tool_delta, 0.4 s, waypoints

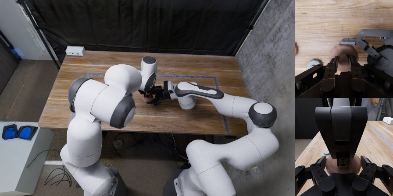R 28 1014 661, -93 37 2, 3 0 100, 75. L 26 990 661, 0 100 0, 100 0 -2, 25. Camera 1114, 2 84 54, 100 -2 0

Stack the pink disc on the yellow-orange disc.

R501499501501500500460 L499501495500499500518
